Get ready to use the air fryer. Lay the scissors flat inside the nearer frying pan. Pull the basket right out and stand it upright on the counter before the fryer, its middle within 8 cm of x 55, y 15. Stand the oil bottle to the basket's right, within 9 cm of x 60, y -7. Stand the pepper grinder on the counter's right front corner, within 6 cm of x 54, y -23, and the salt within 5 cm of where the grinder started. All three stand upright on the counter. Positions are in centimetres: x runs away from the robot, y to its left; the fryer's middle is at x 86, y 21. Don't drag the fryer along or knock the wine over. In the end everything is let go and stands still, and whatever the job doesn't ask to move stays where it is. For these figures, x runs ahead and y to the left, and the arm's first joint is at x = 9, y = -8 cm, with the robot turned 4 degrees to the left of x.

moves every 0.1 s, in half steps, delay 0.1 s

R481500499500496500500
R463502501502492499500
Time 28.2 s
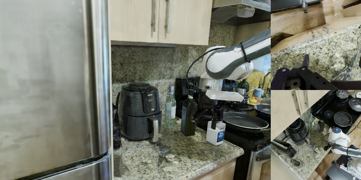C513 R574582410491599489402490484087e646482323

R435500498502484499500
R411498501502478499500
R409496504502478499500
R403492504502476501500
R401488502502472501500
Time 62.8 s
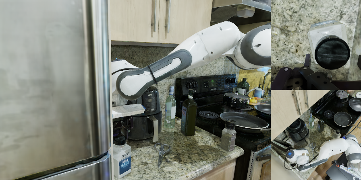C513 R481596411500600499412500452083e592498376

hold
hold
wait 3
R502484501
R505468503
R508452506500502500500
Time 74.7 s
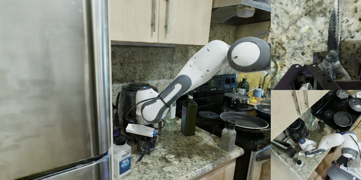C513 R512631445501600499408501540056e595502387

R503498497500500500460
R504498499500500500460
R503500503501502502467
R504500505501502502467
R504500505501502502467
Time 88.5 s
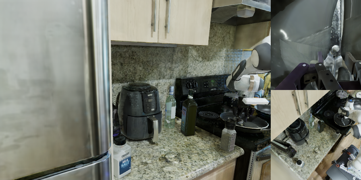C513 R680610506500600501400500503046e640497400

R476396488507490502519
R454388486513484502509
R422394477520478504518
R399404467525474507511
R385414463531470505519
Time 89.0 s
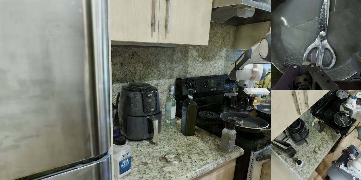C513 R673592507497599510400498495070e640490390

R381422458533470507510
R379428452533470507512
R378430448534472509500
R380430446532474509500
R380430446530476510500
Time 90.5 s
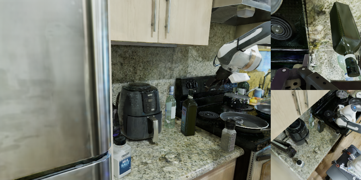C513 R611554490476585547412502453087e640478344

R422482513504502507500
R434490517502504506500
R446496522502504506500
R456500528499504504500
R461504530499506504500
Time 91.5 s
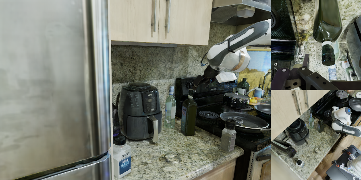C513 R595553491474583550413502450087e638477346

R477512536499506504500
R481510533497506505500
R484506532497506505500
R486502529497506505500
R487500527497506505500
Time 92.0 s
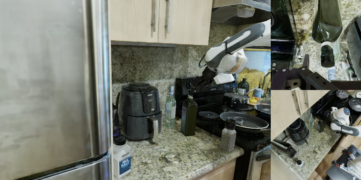C513 R594555492474583550413503450087e637477348

R487500527497506505500
R488500524497506505500
R490502522499504502500
R492504517
R497502511
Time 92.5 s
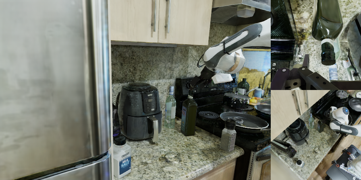C513 R592555495474583550412501452087e636477350

R501500504
R504498499
R503496497
R503498495
R503498495
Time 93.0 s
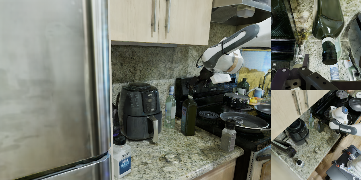C513 R592555496474582550412501453087e636478352

R503498495
R503498495
R503498495
R500498494
R500498494
R500500494
R503502495
R503504495
R503504495
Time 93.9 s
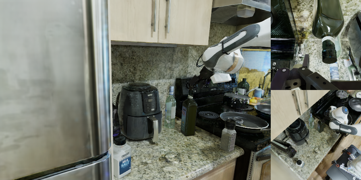C513 R592554496474582550412501453087e636478351

R501502498
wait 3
R498508507
R496516514
R492530523500500500489
R487542535500500500489
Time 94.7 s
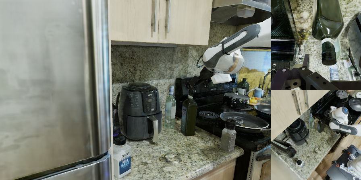C513 R592555495474583550412501453085e636478352

R482550545500500500484
R480552552501500502493
R480544552501498502490
R481534549
R485520542501498502491
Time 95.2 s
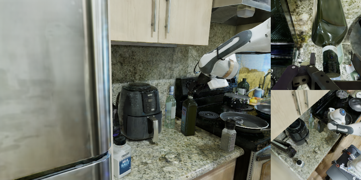C513 R590563499474583550412501453067e634478357

R489510534502500501494
R491502528502500501491
R490502524
R492500521501498502460
R492502521501498502460
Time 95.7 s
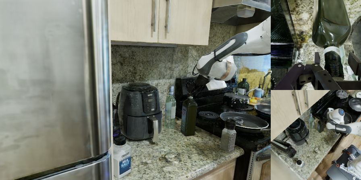C513 R589565501474583550412501453053e633479361

R494502521501500502460
R496504514500500500460
R497504509500500500465
R499504502500500500470
R500504500500500500470
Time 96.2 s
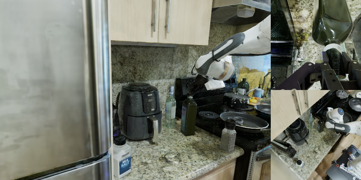C513 R588565504473582550412501453030e632479363

R501504498500500500470
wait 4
R501488498
R503470495
R502456493
R503442491
R503442491
R504442493
R502442493
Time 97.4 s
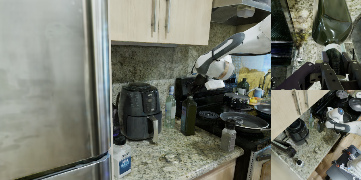C513 R588565504473583550412500452030e632479363

R502442493
R502442493
R502442493
R503442495
R503448497
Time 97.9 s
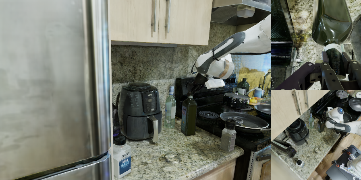C513 R588562503474583549412501452030e632479362

R504462499
R504482501
hold
R501512504
R499514502
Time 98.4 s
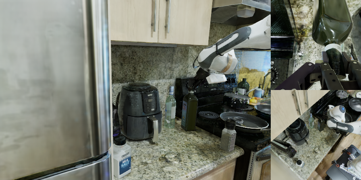C513 R589556502473582550412500453030e634478359

R497512503
R497510503
R497506505
R497502505
R497498505
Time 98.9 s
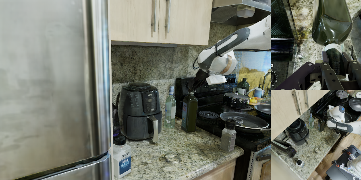C513 R589558502474583549412500453030e633478359

R499496504
R499494504
R499494504
R501496504
hold
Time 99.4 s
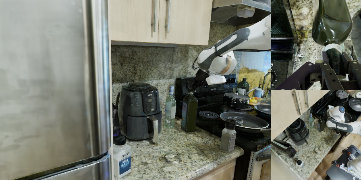C513 R589558503474583550412500453030e633478359

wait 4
R498494486
R498488473
R500478444
R504472415
R507476419
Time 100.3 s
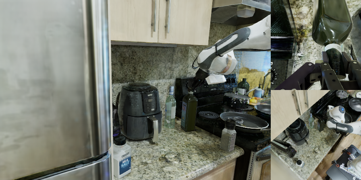C513 R588556501474582551412501453030e634478357

R511482403
R514492392
R515498402
R516510399
R517518401
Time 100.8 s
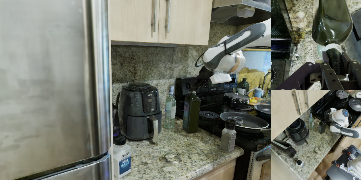C513 R588553488473582551412501452030e638477345

R515518418
R515524431
R515526444
R514528454
R511528466
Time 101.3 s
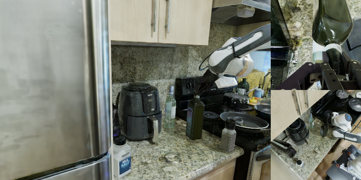C513 R589558477473583550412501452030e640478336

R507524475
R504520480
R502516485
R500508485
R499510488
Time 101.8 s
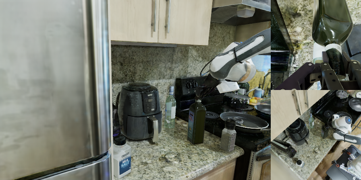C513 R591563475475583550412501453030e641478335

R497512488
R495510491
R495508491
R493506492
R493504492
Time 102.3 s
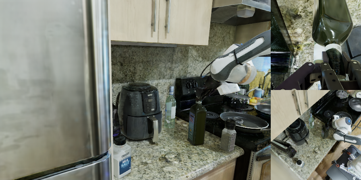C513 R591564474475583550412502453030e641478335

R491504492
R492504494499498502540
R492502494499498502540
R492502494499498502540
R494516485496498501538
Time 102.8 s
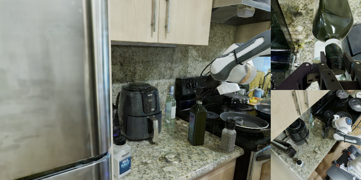C513 R591562475474581553412502453041e641478335

R496534480492498500529
R500542479492498500520
R504536484492500500511
R506524492
R504512499
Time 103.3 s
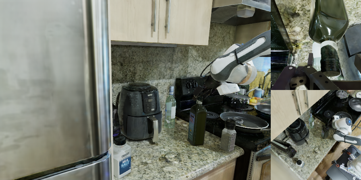C513 R590564473474582551412501453075e642478335

R501504502
hold
hold
hold
hold
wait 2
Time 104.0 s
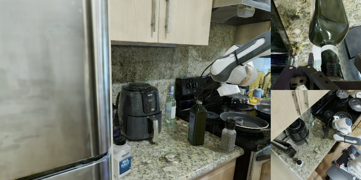C513 R590565473474582550412500453074e642478335

hold
hold
hold
hold
hold
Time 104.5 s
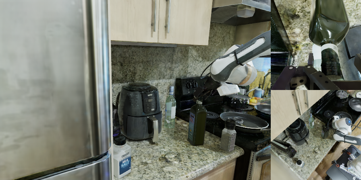C513 R590565473473582550412501453074e642479334

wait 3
R505484490
R511470480
R518452470
R526438461
R523440445
R520446434
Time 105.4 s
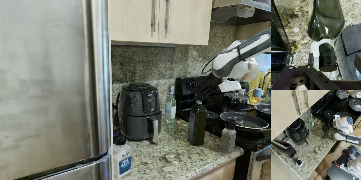C513 R591558470472583549413499451074e644480329

R503462418501502496500
R489480405500504494500
R486492410500506494500
R473510423500508492500
R464522434498510492500
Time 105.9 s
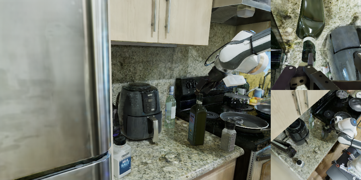C513 R586552458470583547414498449074e646483318

R461528447498510492500
R452538466497510490500
R446544479497510490500
R441550490495508491500
R435554507495508491500
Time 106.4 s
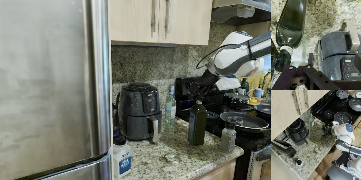C513 R574557449473586544414498449074e644484316

R432554522495508491500
R428550532496508493500
R425552541495508491500
R424552545493508492500
R422552548493508492500
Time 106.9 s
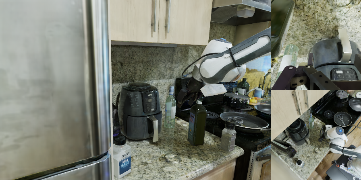C513 R561567448477590538414499449074e637480326

R421554550491508492500
R421556550491506492500
R422554548491506492500
R424556547489506493500
R428554546488506493500
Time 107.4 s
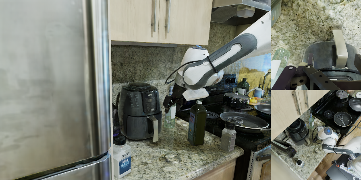C513 R547577454482593532414500450074e628478344

R437546542489506493500
R447540539491506492500
R456536534494506493500
R462530528494506495500
R469524524496506495500
